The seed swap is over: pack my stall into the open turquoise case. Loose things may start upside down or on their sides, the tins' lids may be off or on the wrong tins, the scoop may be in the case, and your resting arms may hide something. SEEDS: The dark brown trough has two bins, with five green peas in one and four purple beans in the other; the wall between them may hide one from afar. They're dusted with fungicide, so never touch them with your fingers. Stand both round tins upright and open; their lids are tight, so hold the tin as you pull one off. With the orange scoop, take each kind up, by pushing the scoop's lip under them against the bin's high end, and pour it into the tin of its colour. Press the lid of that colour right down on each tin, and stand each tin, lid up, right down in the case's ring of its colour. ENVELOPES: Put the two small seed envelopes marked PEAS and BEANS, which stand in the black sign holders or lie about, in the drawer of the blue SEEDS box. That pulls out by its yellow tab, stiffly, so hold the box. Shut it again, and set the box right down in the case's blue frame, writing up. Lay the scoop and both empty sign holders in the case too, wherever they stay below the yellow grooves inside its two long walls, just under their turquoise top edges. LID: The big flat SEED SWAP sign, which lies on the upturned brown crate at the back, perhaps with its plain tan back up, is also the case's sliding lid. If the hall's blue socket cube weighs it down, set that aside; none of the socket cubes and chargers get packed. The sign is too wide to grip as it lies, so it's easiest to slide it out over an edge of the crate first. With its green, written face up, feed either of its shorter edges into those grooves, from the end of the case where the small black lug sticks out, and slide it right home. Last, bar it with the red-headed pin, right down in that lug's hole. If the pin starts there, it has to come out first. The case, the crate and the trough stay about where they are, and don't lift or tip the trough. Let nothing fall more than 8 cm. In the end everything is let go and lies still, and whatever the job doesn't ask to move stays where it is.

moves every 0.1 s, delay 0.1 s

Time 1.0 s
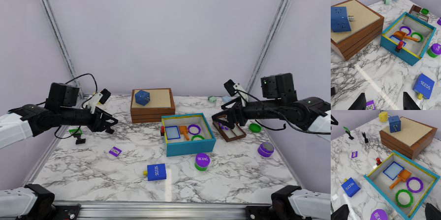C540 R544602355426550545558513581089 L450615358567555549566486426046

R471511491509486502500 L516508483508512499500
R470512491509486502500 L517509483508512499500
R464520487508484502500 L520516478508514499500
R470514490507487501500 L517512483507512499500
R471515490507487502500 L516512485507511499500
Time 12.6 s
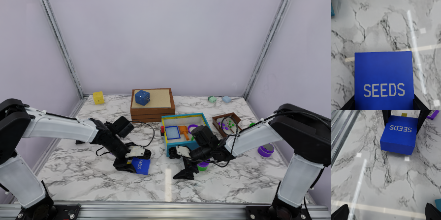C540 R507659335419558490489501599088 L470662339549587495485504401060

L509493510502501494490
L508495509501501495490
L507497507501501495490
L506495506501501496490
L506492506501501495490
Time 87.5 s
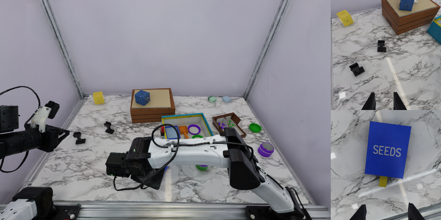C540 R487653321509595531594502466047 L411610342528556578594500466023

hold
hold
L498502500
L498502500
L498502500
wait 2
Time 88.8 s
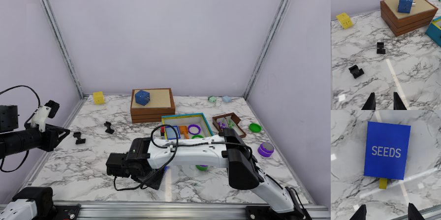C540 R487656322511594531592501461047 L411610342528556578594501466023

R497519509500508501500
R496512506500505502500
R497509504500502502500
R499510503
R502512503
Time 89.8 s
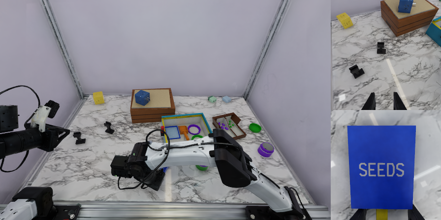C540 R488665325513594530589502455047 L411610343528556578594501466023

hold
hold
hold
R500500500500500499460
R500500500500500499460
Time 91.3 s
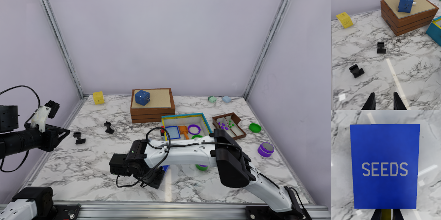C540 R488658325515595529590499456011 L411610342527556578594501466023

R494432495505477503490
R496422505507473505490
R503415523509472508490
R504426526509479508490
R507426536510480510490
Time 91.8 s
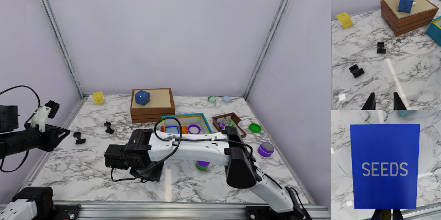C540 R486642325504595532598503480011 L411610342527556578594501466023

R513438547511481508490
R516445555511478507490
R517451557511479508490
R514455554511480510490
R510460547511481510490
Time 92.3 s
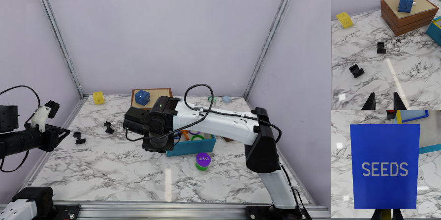C540 R495628344495593536600506497011 L411610342527556578594501466023

R507469543510482510490
R506476541509484510490
R507480543509485510490
R502478532508489510490
R501482532509492510490
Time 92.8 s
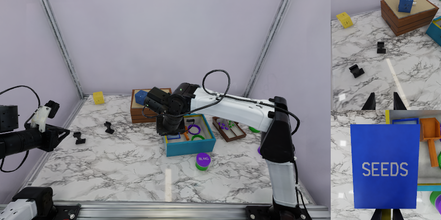C540 R503628359489592537599507510011 L411610342527556578594501466023

R501486531509494510490
R505493534508495510490
R507499536508497510490
R508502539508498510490
R505505535509498510490
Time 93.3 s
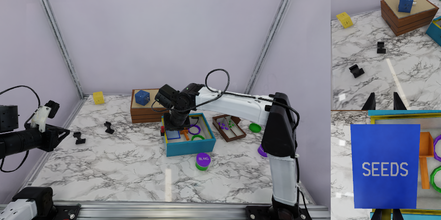C540 R511637371490593536599507511011 L411610342527556578594501466023

R496494525509497510490
R492494516509497509490
R491496511508497508490
R493503507505497506490
R495506505503498503490
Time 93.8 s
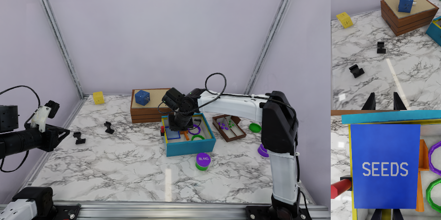C540 R513644374489593536599507512011 L411610342527556578594501466023

R491504507503498503490
R490508508503498503490
R490513508502498502490
R490515508502498501490
R490508508503498502490
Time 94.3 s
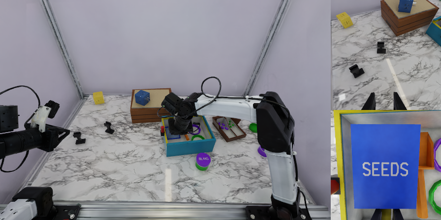C540 R514650373493594533599504512011 L411610342527556578594501466023

R490506508503498503490
R490503509504499503490
R489502509504499503490
R489500509504499504490
R489500510504499504490
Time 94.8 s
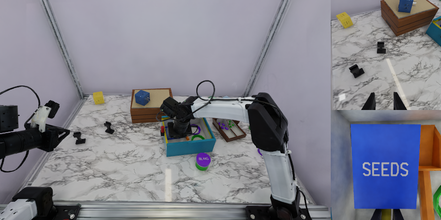C540 R514653373494595531599502512011 L411610342527556578594501466023

R490503510504499503490
R489506510503499503490
R489509509503499502490
R490510509502499502490
R490502508503498503490
R489492510505499505490
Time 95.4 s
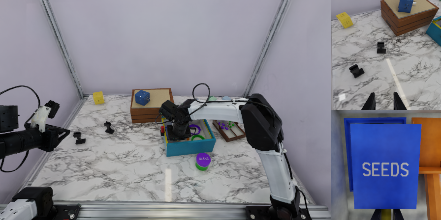C540 R514658373497596529599499512011 L411610342527556578594501466023

R488492509505499506490
R489492509505499505490
R489492510505499505490
R490492508504499505490
R492493507504499504490
R494494505503499503490
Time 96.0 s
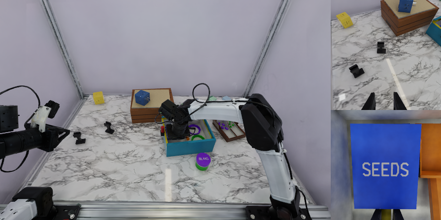C540 R512657375494595532599502513011 L411610342527556578594501466023

R496495503
R499496502
R500496500
R501497500
R501497499
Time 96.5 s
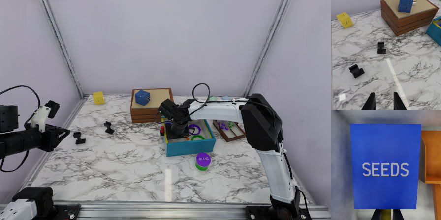C540 R511657376493594533599503513011 L411610342527556578594501466023

R501497500
R501497499
R501497500
R501497500
R501497500
R500497499
R500497499
R501497500499500499490
R501497501
R501497501498500498490
R501499500497500498490
R502502498496499496490
R503506497495499495490
R503510497495499495490
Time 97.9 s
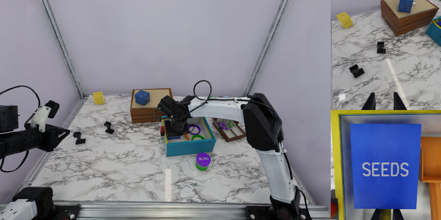C540 R510652377492594534599503514011 L411610342527556578594501466023

R504515497495500496490
R504519496495500496490
R505521496495500496490
R504521496495500496490
R503519496496500496490
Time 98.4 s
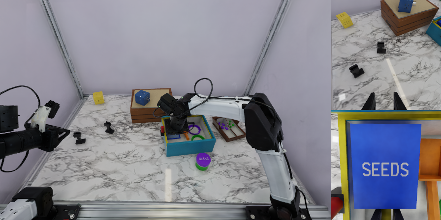C540 R510653376494595531599502514011 L411610342527556578594501466023

R502513497497500497490
R501505499
hold
R499496501
R499496501
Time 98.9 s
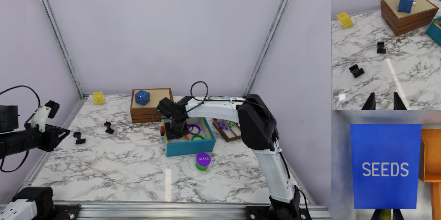C540 R511656376496596529599500514011 L411610342527556578594501466023

R499497501
R499497501
R499497501
R499497501
R499497501
R499497501
R499497500
R500498500
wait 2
R500501499
R499504499499499499490
R499505499
R499505499
R500506499
R500506499
R501506499
R501506499
R501506499
R501506499
R500506499
R500506499
R500505499
R500503499
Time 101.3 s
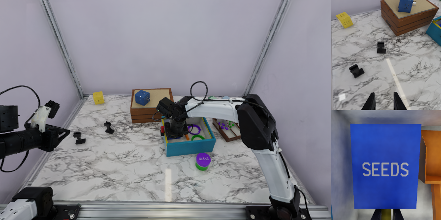C540 R511657376497596529599499514011 L411610342527556578594501466023

R500501500
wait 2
R501502501
R501505501499501499490
R501505501
R500505500
R501504500
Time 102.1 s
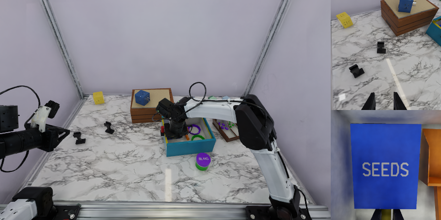C540 R511658376497596528599499514011 L411610342527556578594501466023

R501504500
R501504500500500500516
R500503499500500500516
R500504499500500500514
R501503499
R501503500
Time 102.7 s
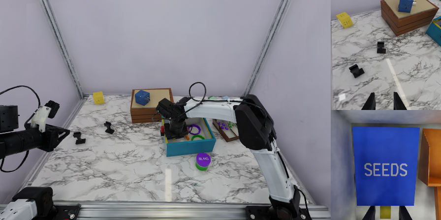C540 R511658376497596528599499514026 L411610342527556578594501466023

R501502500
R501495497
R502488494501500501500
R503478494502500502500
R505469494503501502500
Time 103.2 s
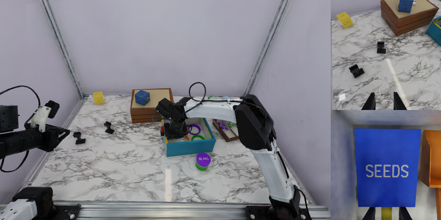C540 R511659376497596528599499514026 L411610342527556578594501466023

R508447490509502504540
R512428484515503505540
R519428474517504505540
R521436468517504505525
R523453468515505503519
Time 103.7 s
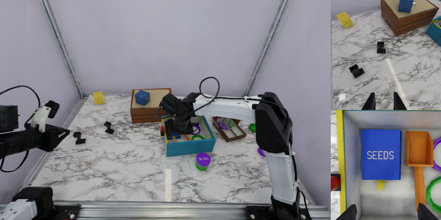C540 R515642369493592538599501514083 L411610342527556578594501466023

R525470469513505502507
R526478469513506502500
R528480467513506503500
R527480467514505504500
R526481468514505505500
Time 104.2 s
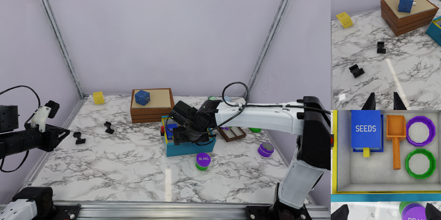C540 R525638354495588547599499513089 L411610342527556578594501466023

R527486468514506505500
R519489480511506504500
R519495481512506504500
R520500481513506505500
R525506475513505504500
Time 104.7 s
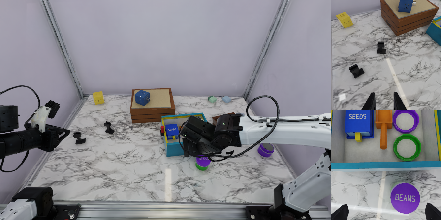C540 R533639343495583556599499511089 L411610342527556578594501466023

R518499482511504505500
R511499493512505505500
R508503500511505505500
R509510500510505503500
R508508500509504503500
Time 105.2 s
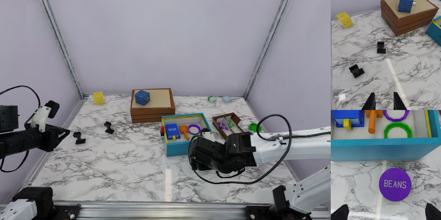C540 R539645337495579561600498510089 L411610342527556578594501466023

R505502501510503504500
R503499502509503504500
R503499501508503503500
R503498502508503503500
R504499501508502503500
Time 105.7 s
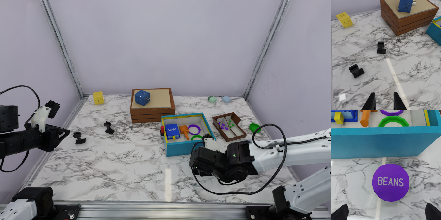C540 R540648336495576565600499509089 L411610342527556578594501466023

R506502501507502502500
R505499501506502502500
R503495502506502502500
R501492503506502502500
R502493502505502502500
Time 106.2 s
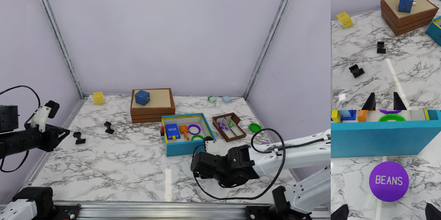C540 R541650336495574567600500508089 L411610342527556578594501466023

R503493502505502501500
R503493502505502501500
R503494502504502501500
R503495502503501501500
R502497501
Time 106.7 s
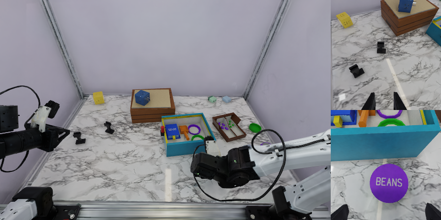C540 R541649336495572570600500507089 L411610342527556578594501466023

hold
hold
hold
hold
R498507508500500501500
R497511515
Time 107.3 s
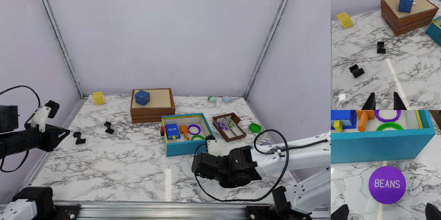C540 R541649337494571571600502507089 L411610342527556578594501466023

R497514520501500502500
R496514521
R495515516
R495514512499497499500
R496514508498497498500
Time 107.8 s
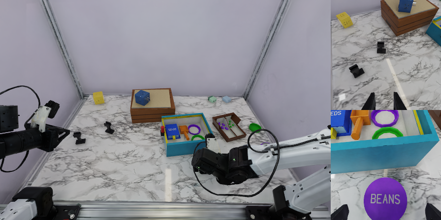C540 R542652343495568573600504504089 L411610342527556578594501466023

R497514507497497498500
R498514506497497498500
R499514506496498497500
R499514505496498497500
R498512503496497498500
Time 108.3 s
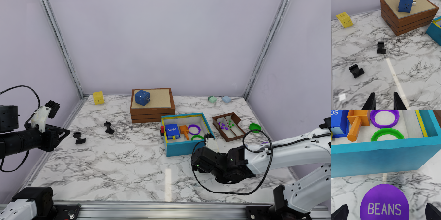C540 R542654345496568573600502504089 L411610342527556578594501466023

R497509502496497499500
R497508500496497499500
R498507500496497499500
R498507500496498499500
R498507500496498499500
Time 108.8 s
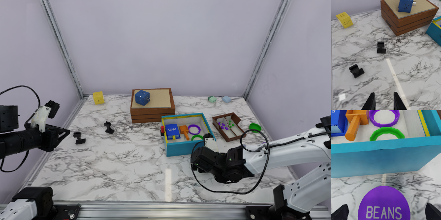C540 R542655346495569573600502505089 L411610342527556578594501466023

R498507500497498499500
R498505499498498499500
R498502499
hold
hold
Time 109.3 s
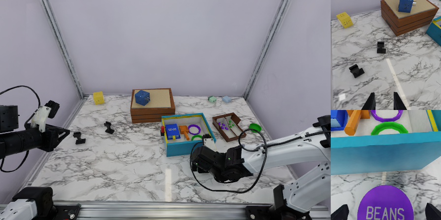C540 R541657345495571570600501507089 L411610342527556578594501466023

hold
R500500501500500500463 L506495498500508499540
R501500501500500500462 L512491496501517498540
R501500501500501500475 L516488497503524497540
R501500500500501500492 L522483498506531496528
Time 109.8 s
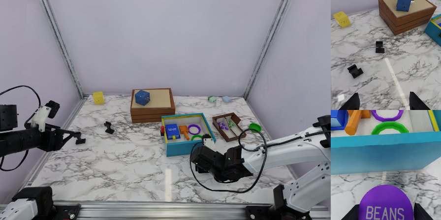C540 R541657345495571570600501507061 L410611343532557575592499461068

R501500500500501500492 L531484499508535495521
R501500500500501500492 L536487500510537495508
R503501499500501498490 L540493500510536495500
R505502498499500497490 L541496502511533495500
R507491497498499495490 L543502503512532495500
